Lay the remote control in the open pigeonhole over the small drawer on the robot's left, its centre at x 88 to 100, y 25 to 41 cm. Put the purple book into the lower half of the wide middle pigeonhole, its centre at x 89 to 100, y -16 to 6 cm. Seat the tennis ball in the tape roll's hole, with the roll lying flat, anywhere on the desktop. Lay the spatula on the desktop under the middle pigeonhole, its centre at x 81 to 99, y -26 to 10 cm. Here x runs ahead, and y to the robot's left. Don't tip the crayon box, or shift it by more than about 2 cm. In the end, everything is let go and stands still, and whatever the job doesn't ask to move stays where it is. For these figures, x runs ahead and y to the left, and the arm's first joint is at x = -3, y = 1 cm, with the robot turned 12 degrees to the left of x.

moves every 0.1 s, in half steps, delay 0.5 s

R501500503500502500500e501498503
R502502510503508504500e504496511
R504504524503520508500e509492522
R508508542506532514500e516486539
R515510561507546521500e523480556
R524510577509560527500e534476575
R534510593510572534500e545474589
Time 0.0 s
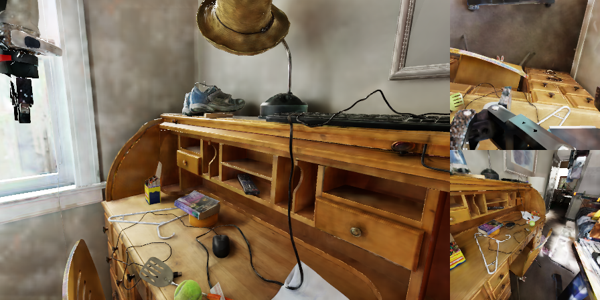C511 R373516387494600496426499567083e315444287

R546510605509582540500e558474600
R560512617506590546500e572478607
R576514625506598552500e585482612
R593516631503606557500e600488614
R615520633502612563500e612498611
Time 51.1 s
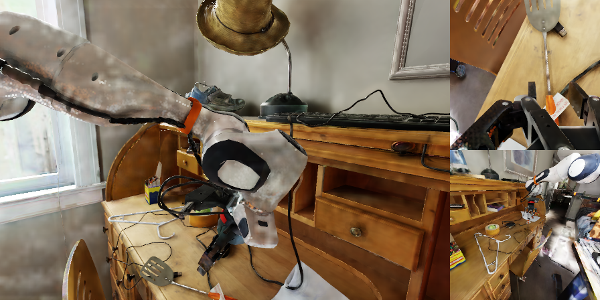C511 R490593362454586521543502590035e410496324

R513484504
R506488501
R500496500
R496502500
R495502502
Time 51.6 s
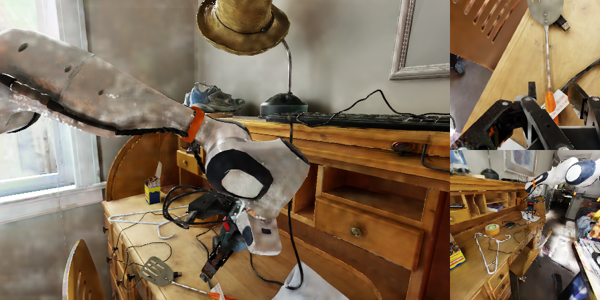C511 R492596362454587519541501591035e411501325

R495502502
R495500502
R495500502
R495500502
R495500502
R496500503
R497498501
R499496502
R499496502
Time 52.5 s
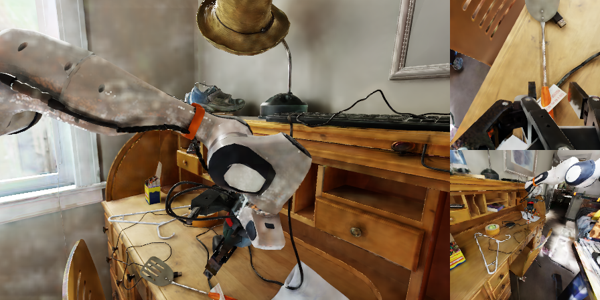C511 R494595362456587519540500591035e411501325

hold
hold
hold
hold
hold
hold
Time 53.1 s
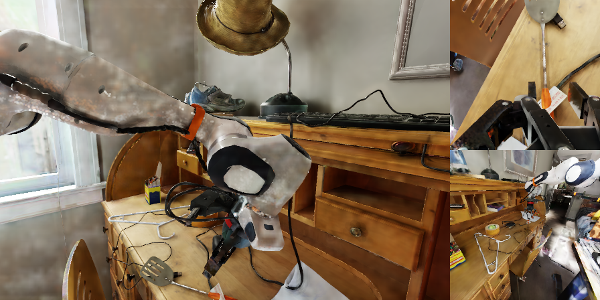C511 R493595363455587520541500591035e411501325

hold
hold
hold
hold
hold
hold
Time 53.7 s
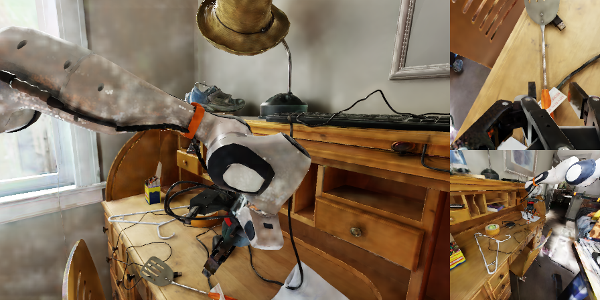C511 R493594363455587520541500591035e411500325

hold
R489522508
R479546516
R466566523
R456578530
R455574527
R457564523
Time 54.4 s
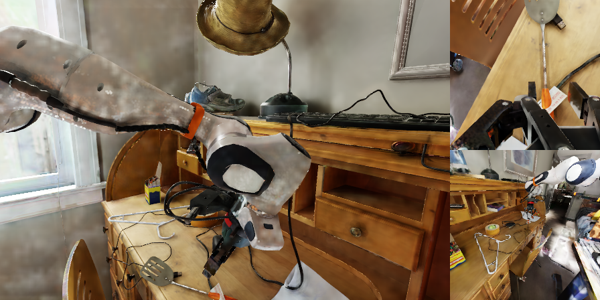C511 R493595363455587520541500591035e411500325

R464550518
R471540514
R479522510
R488508507503494499500
R495498506503494499500
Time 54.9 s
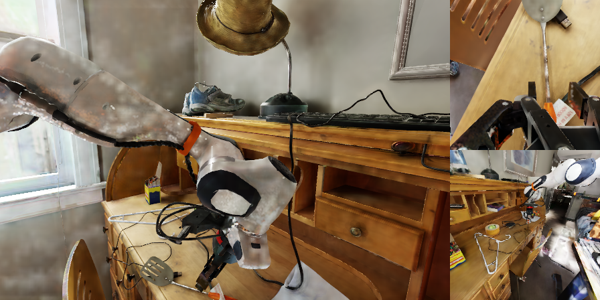C511 R488607366455587520543501590035e411500327

R496494507503494499500
R498496508
R496498507
R497498505
R497500505
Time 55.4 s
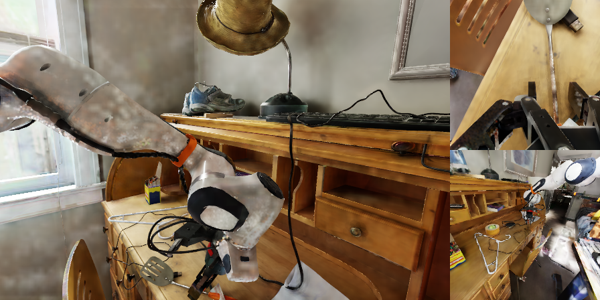C511 R484614367455587520543501590035e410500328

hold
hold
hold
hold
hold
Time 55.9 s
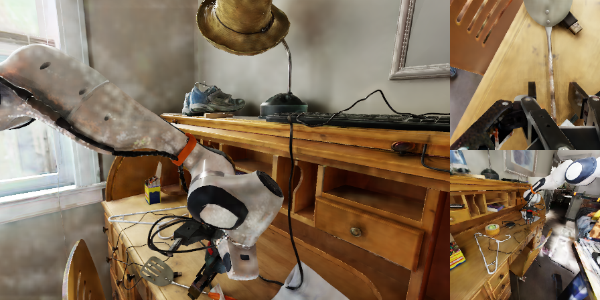C511 R484614368455587520541500591035e410499328

R501500498500500500465
R501500498500500500465
R501500498500500500467
R501500498500500500476
R501500498500500500484
R501500498500500500493
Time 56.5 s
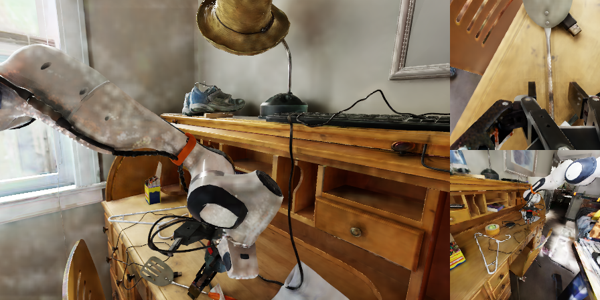C511 R484614368455587520541500591034e410499328

R501500498
R501500498
R501500498
R501500498
R501500498
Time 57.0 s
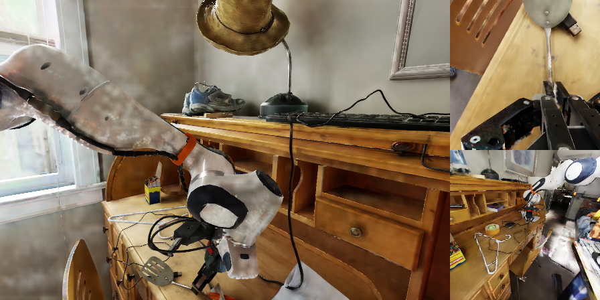C511 R484614368455587520541500591004e410499328

R501500498
R500500500
R500472500
R497442501
R500406504500506500496
R501380507499510502496
R512390517499528502496
R521412526498546504496
R536452536498566504496
R548484544497578505496
R562508551496588503496
R569516554496592503496
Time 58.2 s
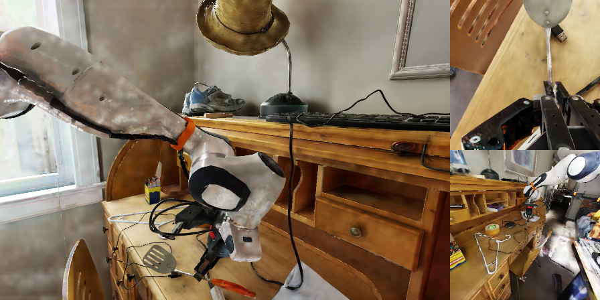C511 R486603369457588522542498591004e409494328

R573518556496596503496
R574518559496596504496
R574518561496598504496
R576518562496598503496
R576520562496598503496
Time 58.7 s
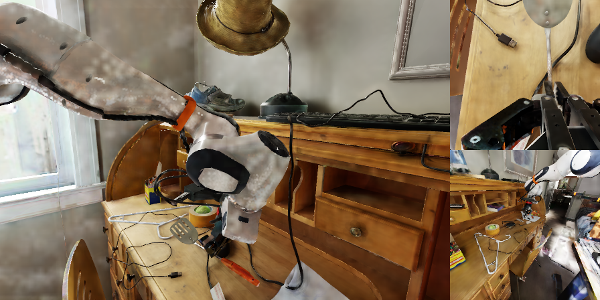C511 R495594377469587538575498566004e407489327

R576520562498596504496
R577522561498596504496
R577522561499596502496
R576520558499588502496
R574518557500580500496
